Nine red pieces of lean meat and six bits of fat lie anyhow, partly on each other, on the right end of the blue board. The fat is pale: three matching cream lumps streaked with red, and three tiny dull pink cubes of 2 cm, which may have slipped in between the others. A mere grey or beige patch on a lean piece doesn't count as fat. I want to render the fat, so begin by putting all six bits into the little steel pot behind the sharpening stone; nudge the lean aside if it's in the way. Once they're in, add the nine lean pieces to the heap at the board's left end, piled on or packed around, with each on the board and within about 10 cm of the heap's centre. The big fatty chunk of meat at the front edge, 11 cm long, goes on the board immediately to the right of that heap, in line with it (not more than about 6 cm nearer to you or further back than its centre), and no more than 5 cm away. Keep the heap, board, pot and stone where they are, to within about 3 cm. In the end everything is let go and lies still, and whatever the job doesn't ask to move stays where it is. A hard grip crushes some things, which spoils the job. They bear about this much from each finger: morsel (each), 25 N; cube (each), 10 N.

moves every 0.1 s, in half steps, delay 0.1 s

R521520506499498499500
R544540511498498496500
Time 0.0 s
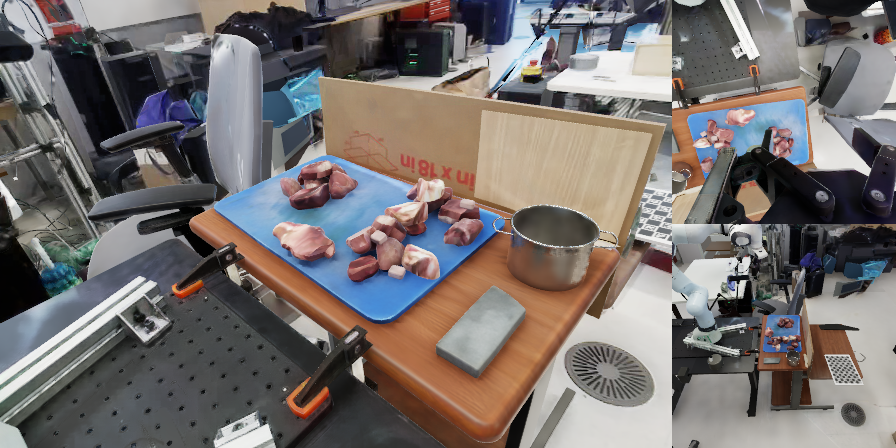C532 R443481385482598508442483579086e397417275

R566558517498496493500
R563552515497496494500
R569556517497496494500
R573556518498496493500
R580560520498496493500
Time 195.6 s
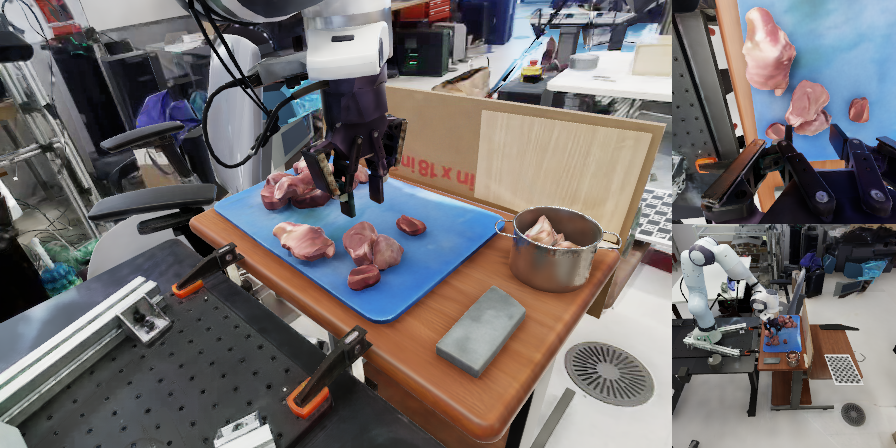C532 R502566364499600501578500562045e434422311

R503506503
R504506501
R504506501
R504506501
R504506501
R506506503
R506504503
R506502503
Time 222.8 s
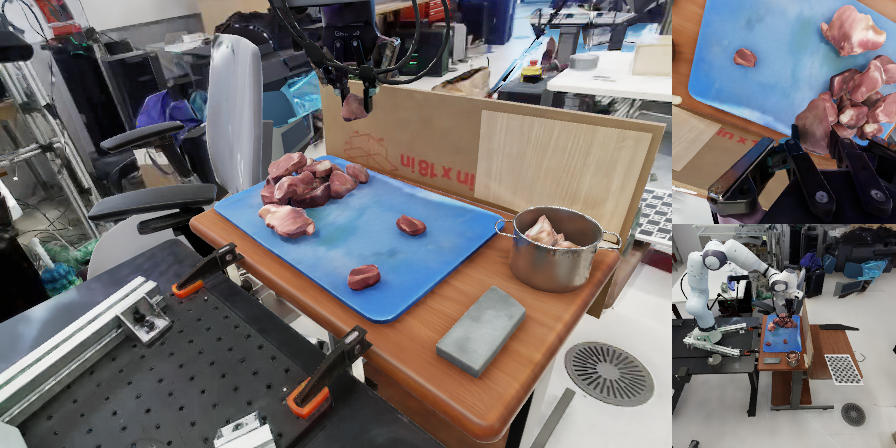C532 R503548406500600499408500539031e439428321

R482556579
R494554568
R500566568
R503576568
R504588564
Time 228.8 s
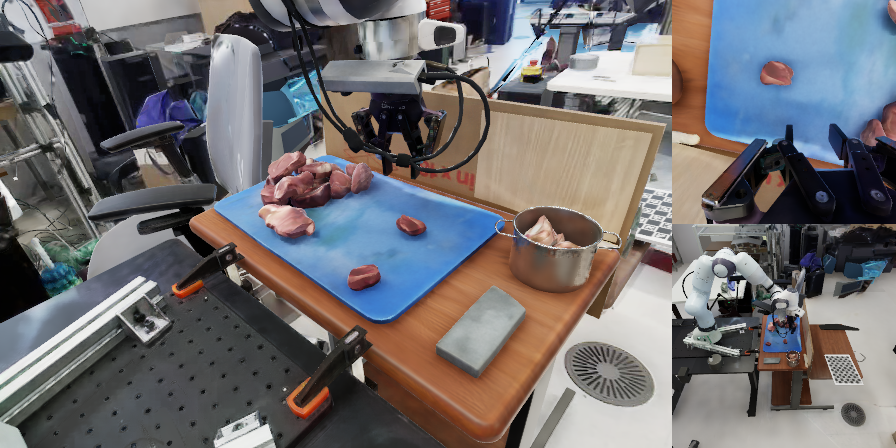C532 R519571393503600498416503554043e451437326

R491470442503504506500
R489472447503502506500
R487472452503502506500
R486472457503500506500
R484472461503500506500
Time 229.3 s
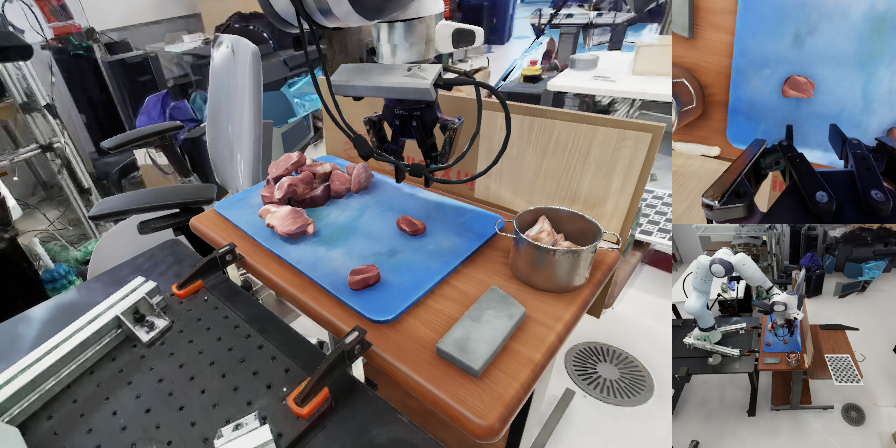C532 R523572386503600498418503557043e451436323

R482470464503500506500
R482470464503500506500
R482470464503500506500
R479472470505500507500
R478472474505500507500
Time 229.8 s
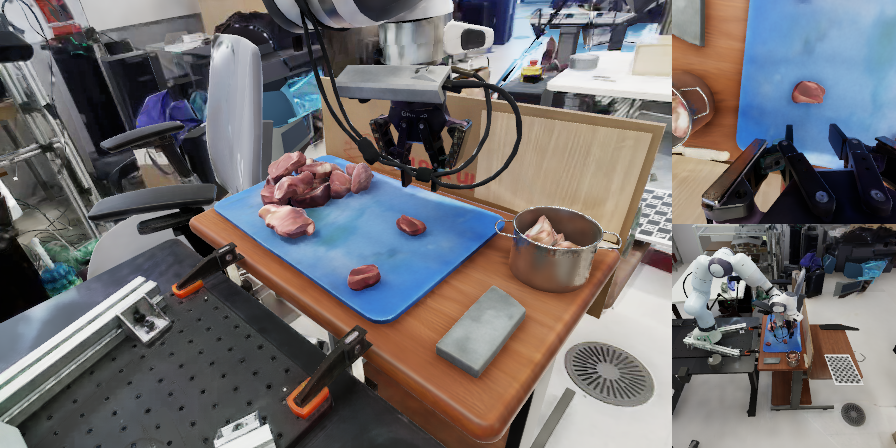C532 R525572383502600497419503558043e452435322

R475472480504498504500
R474472481504498504500
R472472483503498506500
R472472483503498506500
R477472484
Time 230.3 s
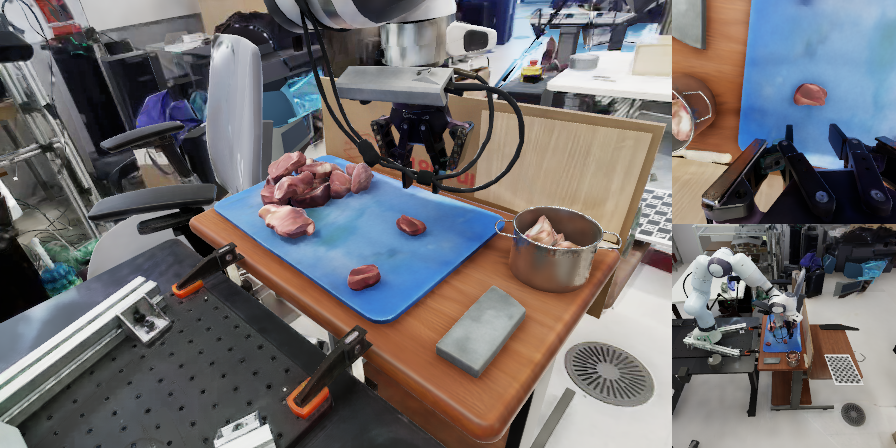C532 R524571382502600498419502558043e451435321

R482474487
R488480492
R493488496
R494498500
R499504501
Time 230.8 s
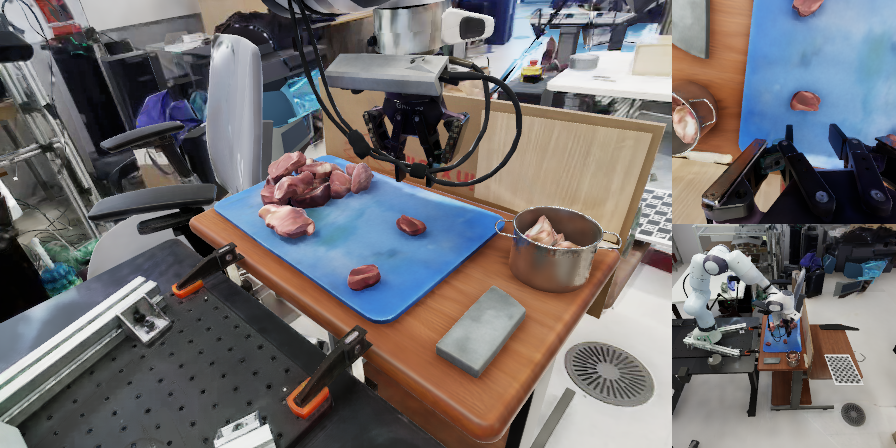C532 R522567380501600500418501558043e449431318

R500506503
R503506503
R506506503
R507506504
R507506504
R506506505
R506506505
R506504505
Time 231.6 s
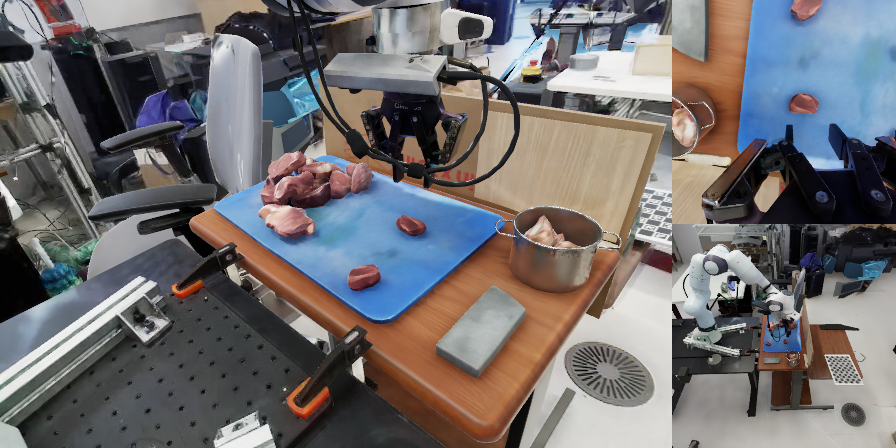C532 R521567379500600499418500558043e449431318

R504502504
R503502503
hold
hold
hold
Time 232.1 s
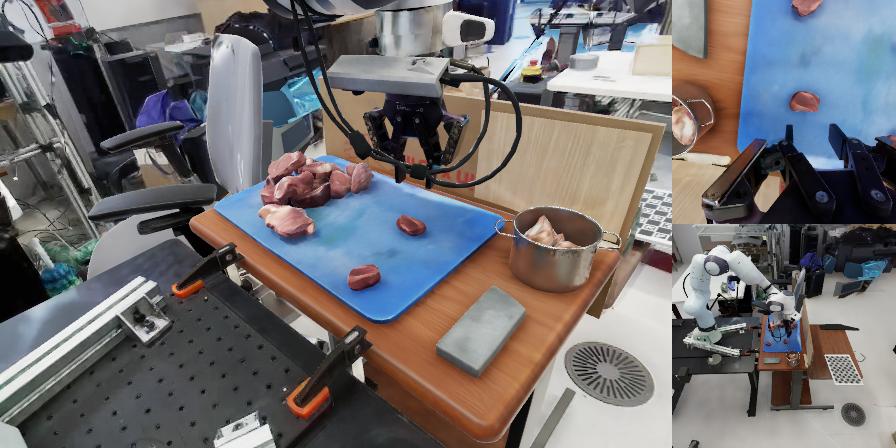C532 R522568380500600499418500558043e449432319

hold
R494516492500500500519
R488534483500500500519
R485554481500500500517
R488562481501500499508
R494556486
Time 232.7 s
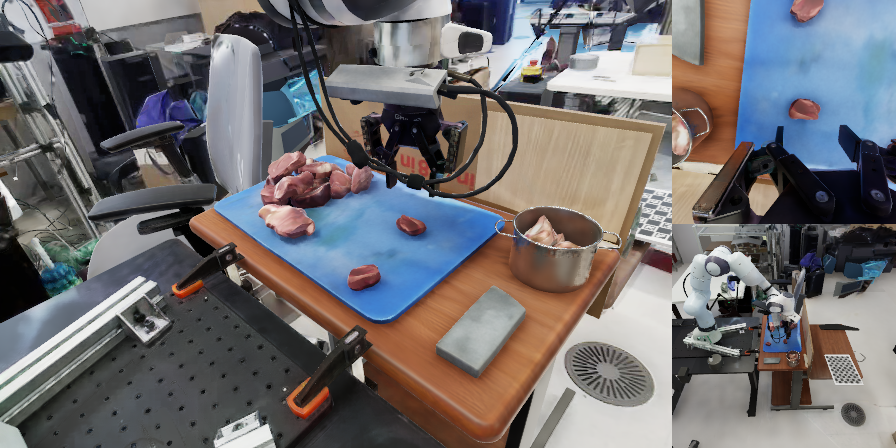C532 R520572378498600498418500558063e450433320

R498548493
R501540496504500496500
R503532497504498496500
R504528498504498496500
R504524501505498494500
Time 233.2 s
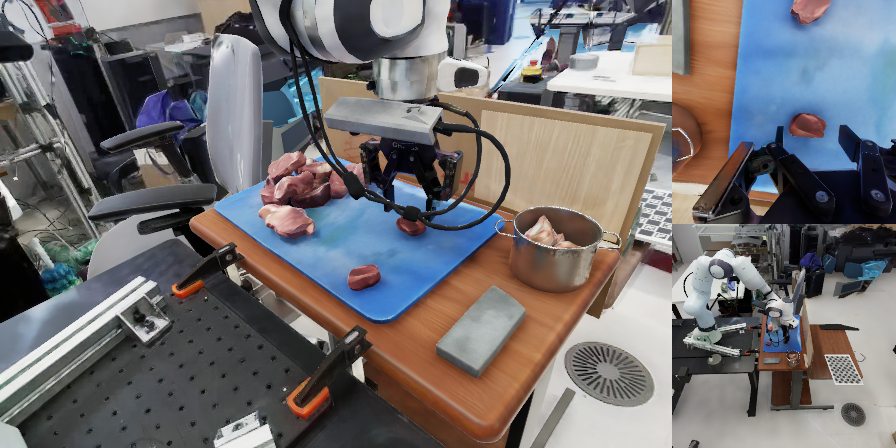C532 R519580377498600497418499558063e453436322

R504522501505498494500
R504522501504498496500
R504524501504498496500
R504518501504498496500
R506512503505498494500
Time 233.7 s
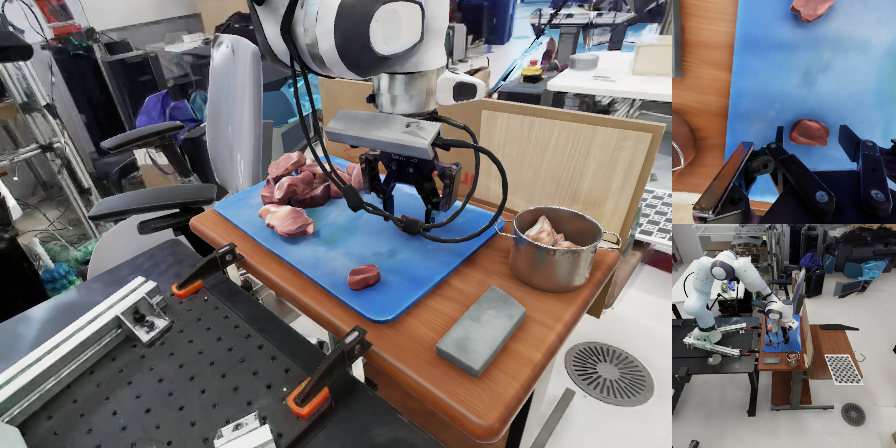C532 R518584376498600497418499558063e455438323

R507506504505498494500
R507502504504498496500
R506502503504498496500
R506502503504498496500
R504502501
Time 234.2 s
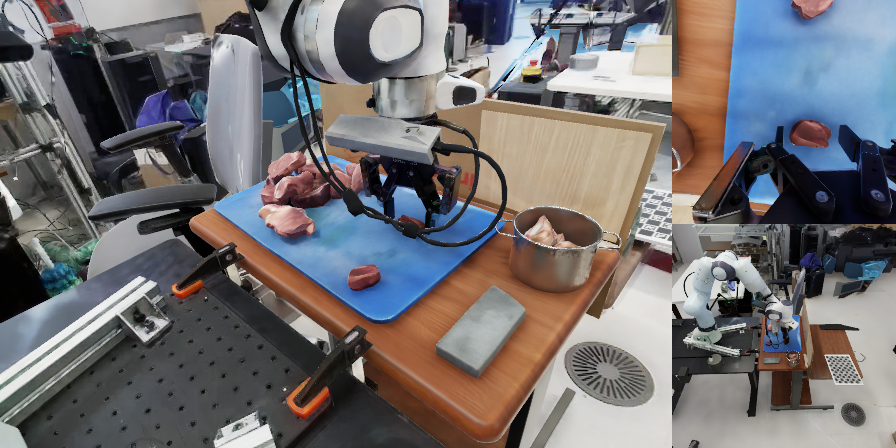C532 R519585377498600498418500558063e455439323

hold
hold
R497500497
hold
hold
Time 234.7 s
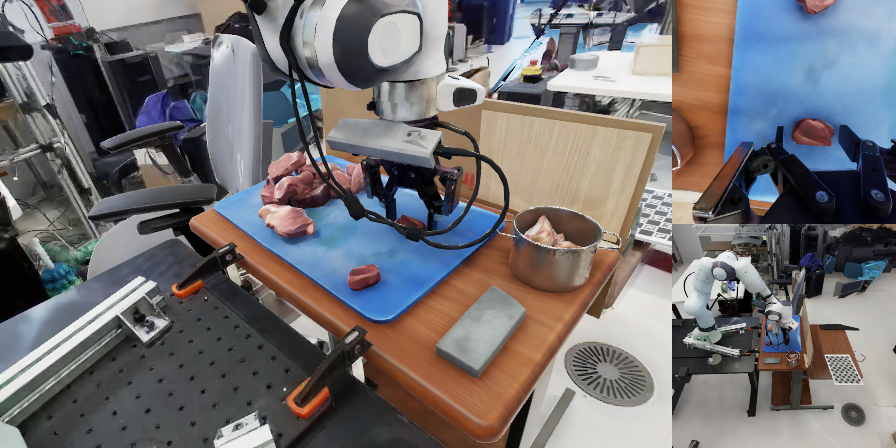C532 R520586377500600499418500557063e456439323

hold
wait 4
R499498499500500500460
R499500499500500500460
R500500500500500500460
R500500500500500500460
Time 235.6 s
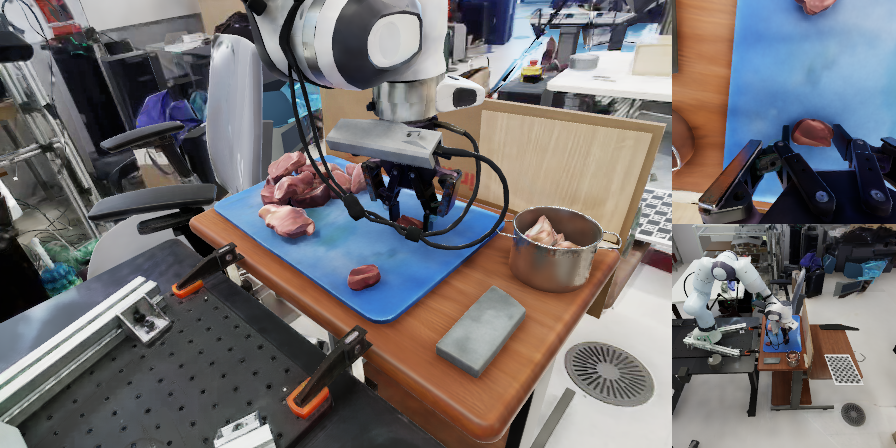C532 R519586377500600500418500557047e456439323

R500498500500500500460
R500498500500500500460
R500498500500500500460
R499480501500502500460
R496460504
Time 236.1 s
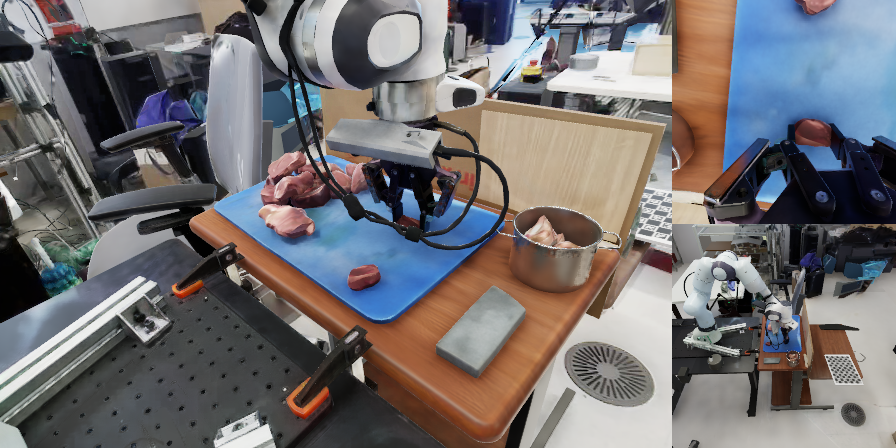C532 R519586377500600500418500557039e455439323

R480442519500506500490
R464428533499508501490
R435414552497512503490
R416406567494514503490
R404402577494516503490
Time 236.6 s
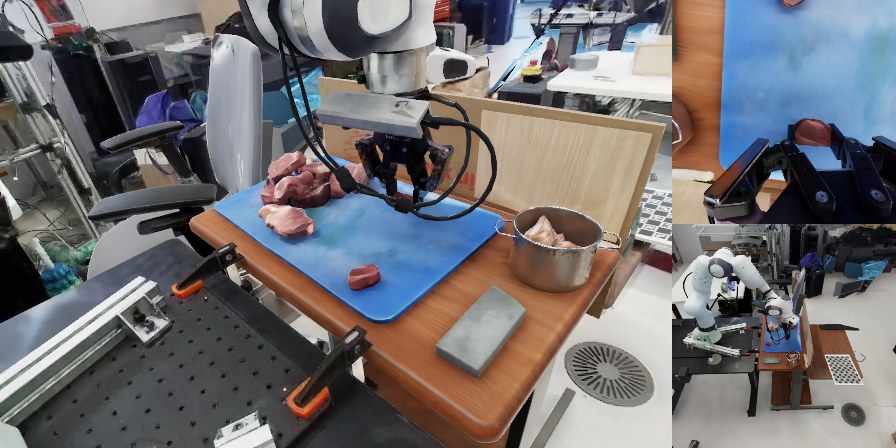C532 R515575385501600502420500559039e450434322

R401400577494516503490
R405402576494518503490
R411404573493518502490
R438428549493514502490
R463452528494510500490
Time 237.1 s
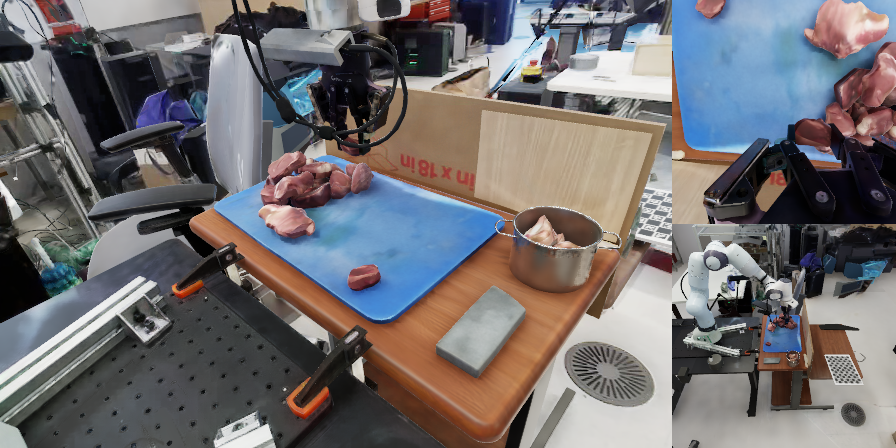C532 R498558402500600502424499565039e439428321

R487476505494508500490
R500492492492506500490
R502498489492506500490
R501498490492504500490
R503498491492504500490
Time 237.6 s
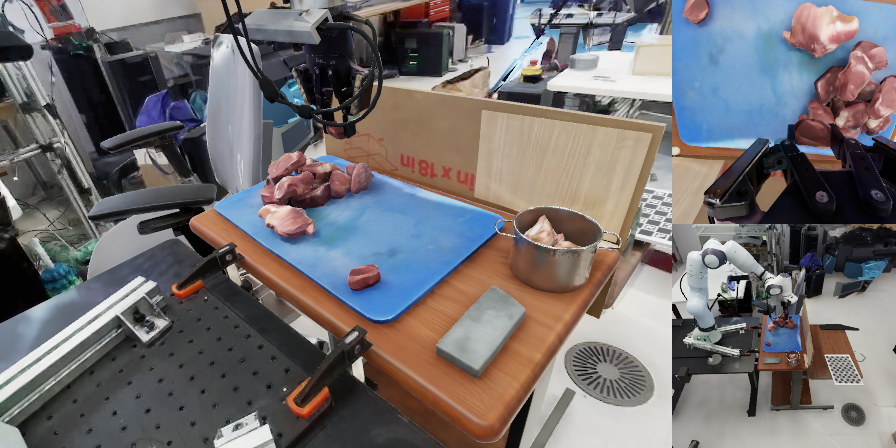C532 R496555404500600503425498566039e437427320

R503498491492504500490
R505496494494504500490
R507496498
R504498501
hold
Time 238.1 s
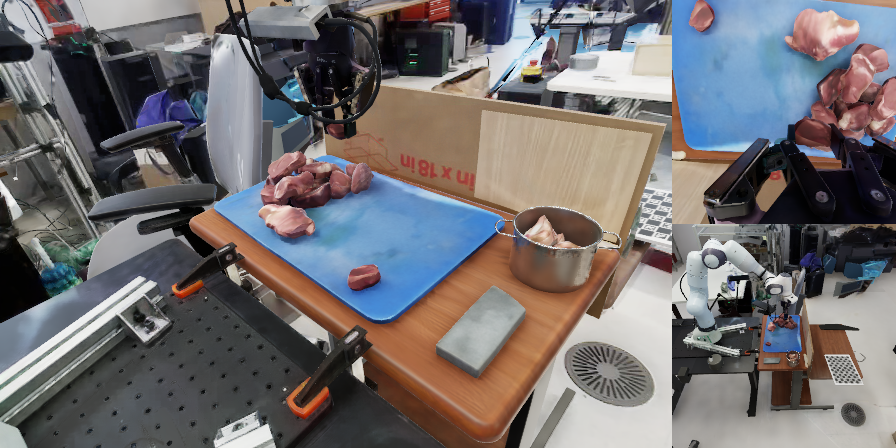C532 R496555402500600500427500568039e437427320

hold
R499504501
hold
hold
hold
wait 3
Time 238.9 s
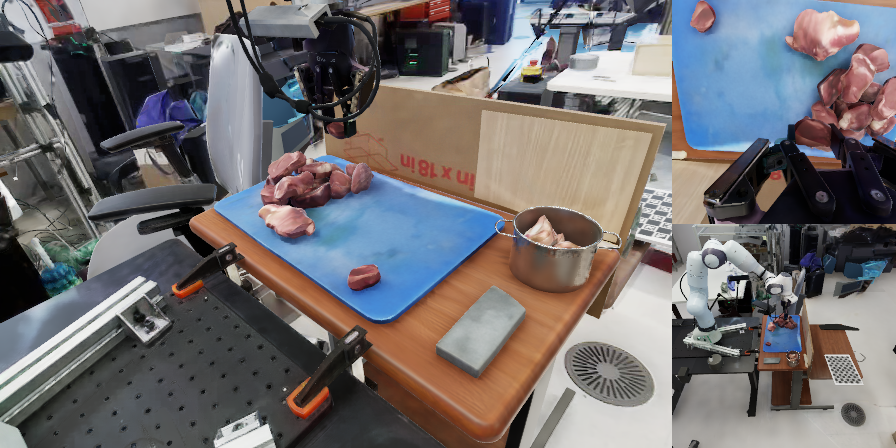C532 R496555402500600499427500568039e437427320

hold
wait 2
R490500510500484500490
R479502516500468500490
R468504522500454500490
R463506525500448500490
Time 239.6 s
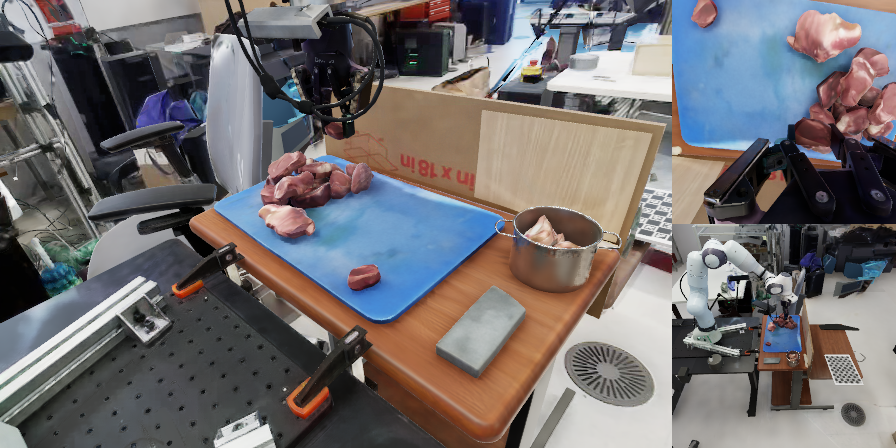C532 R495555403500600499422501562039e437427321

R463508525500446500490
R464508524501444499490
R464508524503444500490
R464508524503444500490
R452516532503446500490
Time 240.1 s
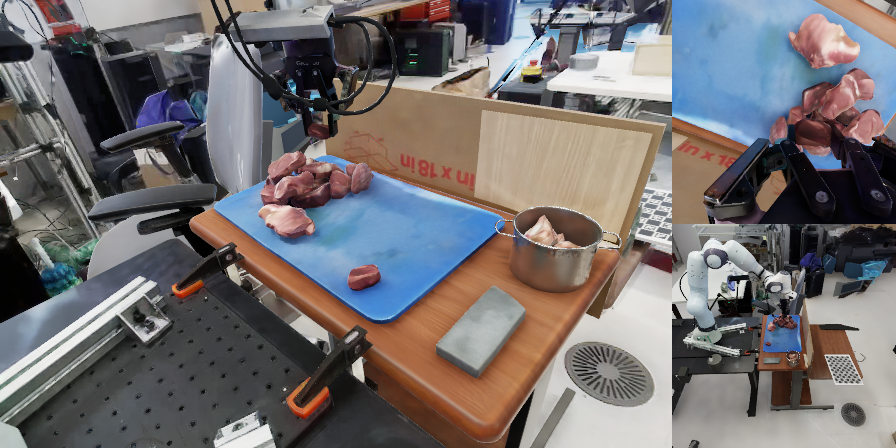C532 R488556407500600498406501534039e436427322

R441522540503446500490
R434532545503452500490
R435540546504460498490
R456532536504472498490
R473530527506478500490
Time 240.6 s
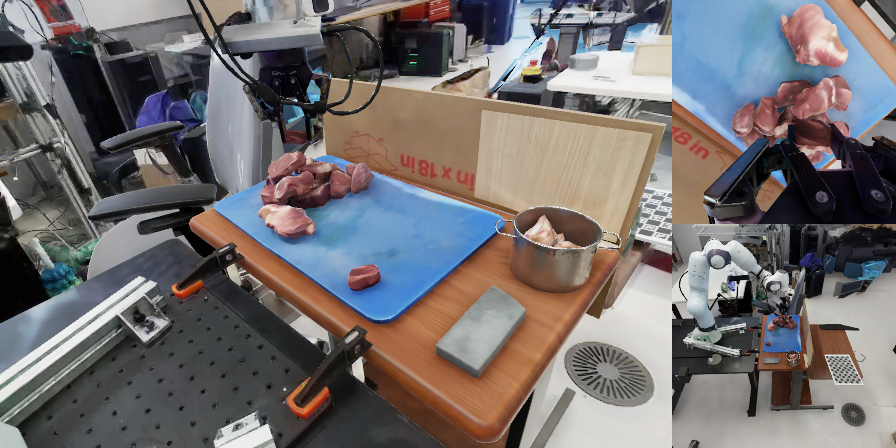C532 R476560414500600497400500506039e436429325

R487528518506482500490
R496534513506486500490
R498538511504490498490
R499540510504494498490
R499536510506496500490
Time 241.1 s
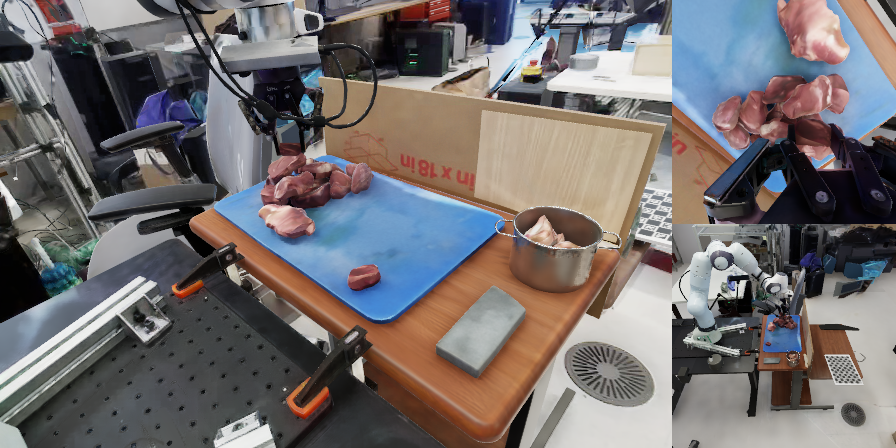C532 R474566415500600497400500498039e437431328

R499530510506496500490
R502524510506496500490
R502520510
R503518508
R505518510
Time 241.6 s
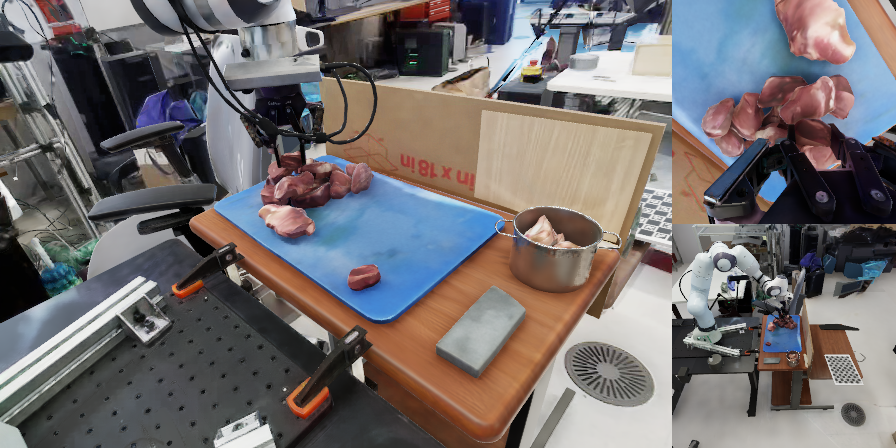C532 R473572415500600498400499497039e438433331

R505514510
R506508508
R506504508
R506502508
R506500508
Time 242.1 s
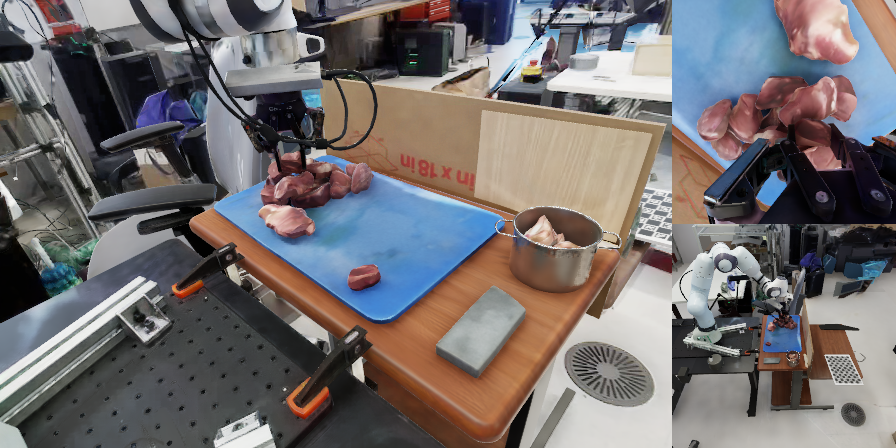C532 R473574415499600498400499497039e439434331

R506500508
R505500507
R503502503
hold
hold
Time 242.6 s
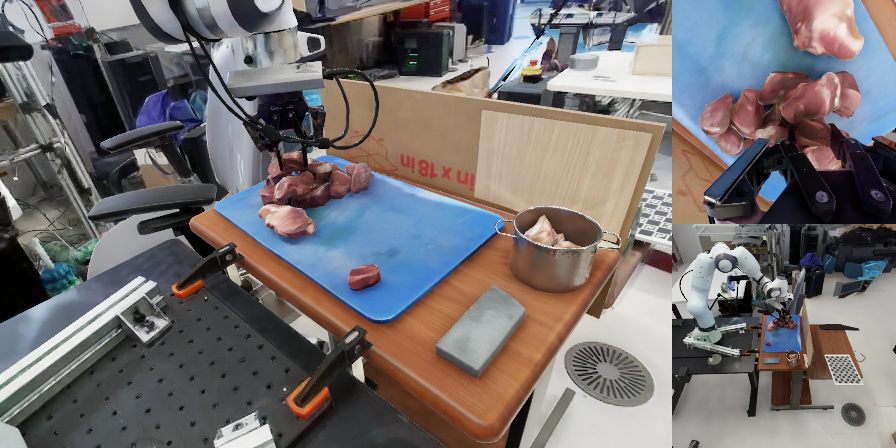C532 R474574417500600500400500496039e439434331

hold
hold
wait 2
R497498497500500500514
R497496497500500500512
R497472497500502500512
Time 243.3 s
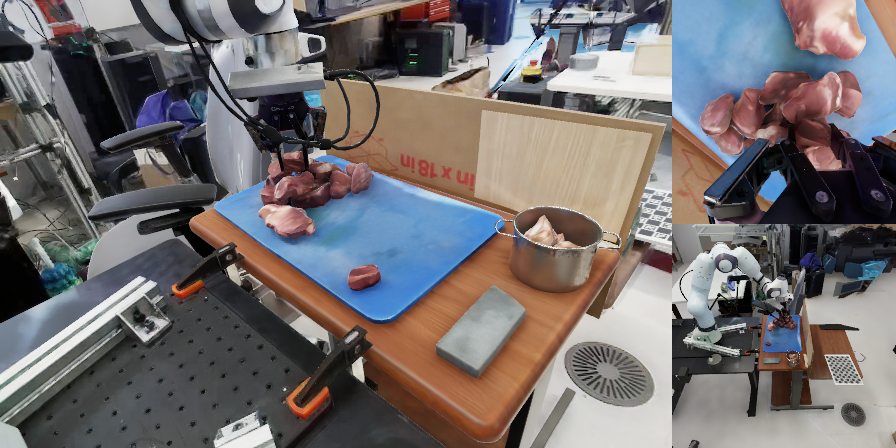C532 R474574417500600500400500496044e439434331

R497446497500502500507
R500440494500506500500
R500440489497510500500
R502448466496520502500
R502456448494530503500
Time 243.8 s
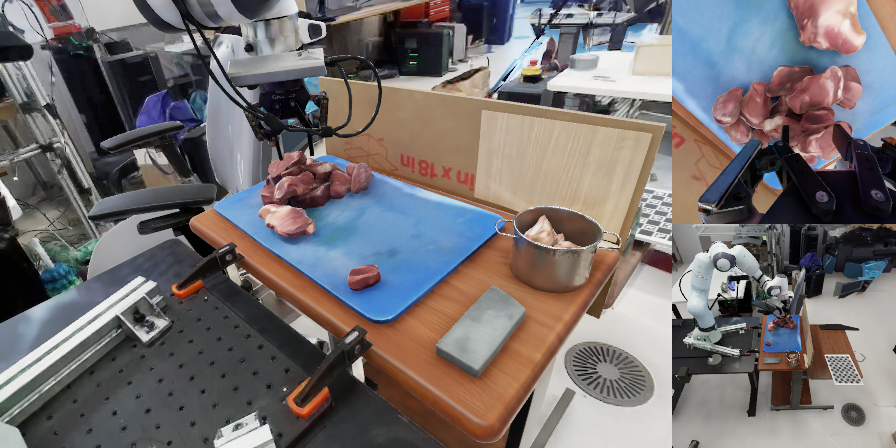C532 R476569418502600502400502497051e438432329

R510466425496542504500
R516472406496550504500
R520478396496556504500
R520482393497558503500
R520486396499560504500
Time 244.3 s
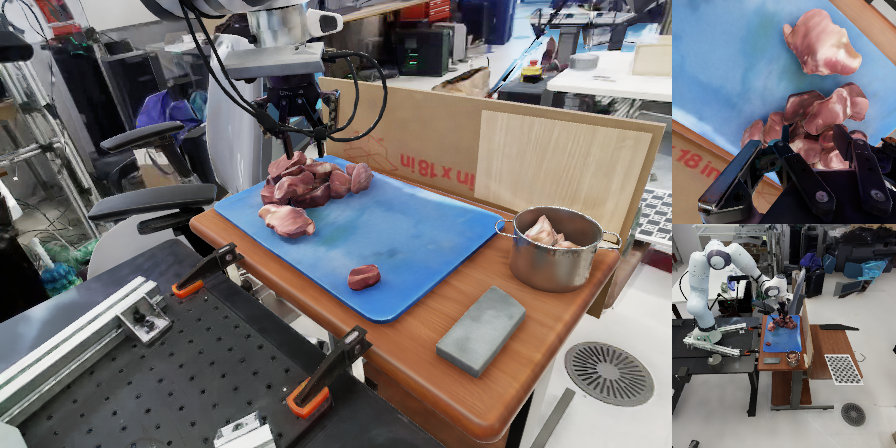C532 R481566406502600499402502521051e437429324

R519488400502560504500
R519490403503560503500
R520490404501560501500
R519490406501560501500
R518490407504560501500
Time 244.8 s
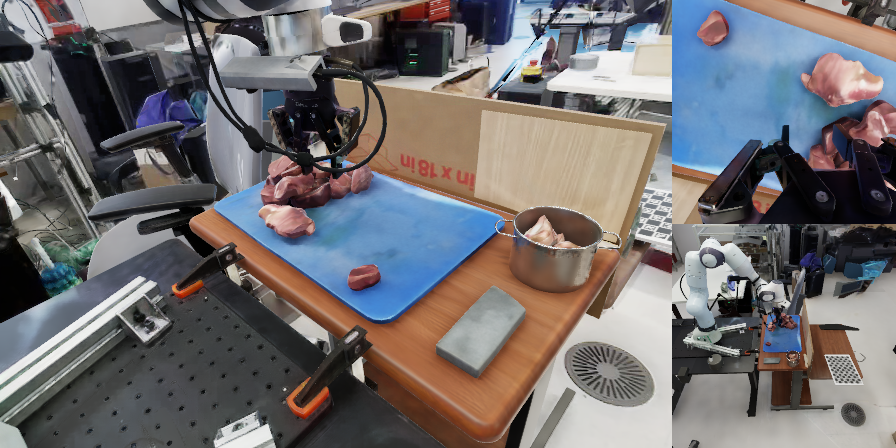C532 R489567389501600498415502552051e436425317

R519490409504558501500
R520492404504558501500
R510490430503544503500
R510490430503540503500
R511490429503538503500
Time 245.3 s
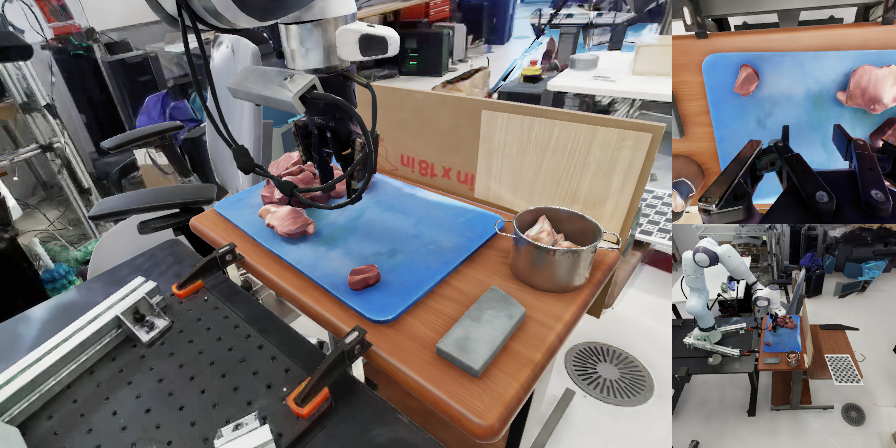C532 R495568373501600498434502575051e436423312

R515492424503538500500
R510490436503530500500
R508490445503528500500
R504488452504524501500
R504488457504524501500
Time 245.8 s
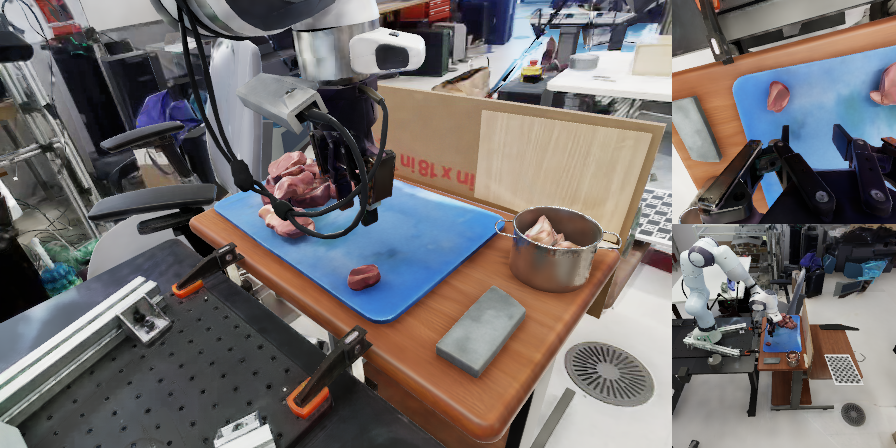C532 R500569361501600498448502585051e436422309

R501490460503522503500
R500490467503520503500
R496490475503518503500
R495488479504516501500
R494488480503514500500
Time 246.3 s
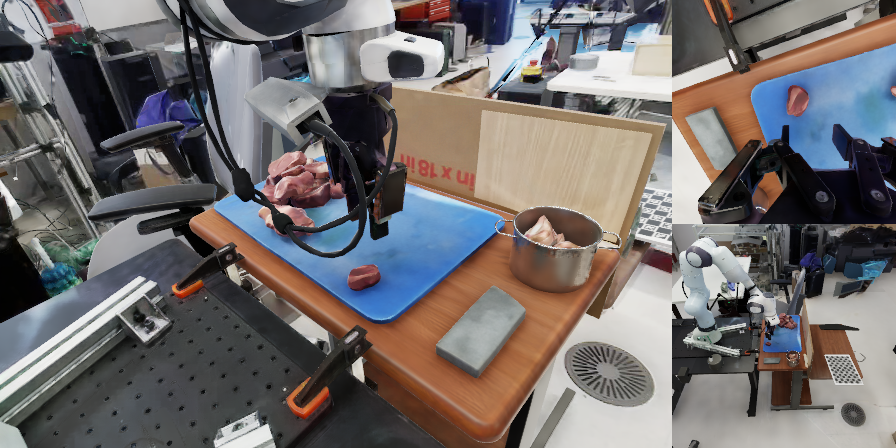C532 R503569355500600498455502589051e436422307

R494488480503514500500
R494488480501514501500
R492488485501512501500
R493488490501510501500
R490488493503508503500
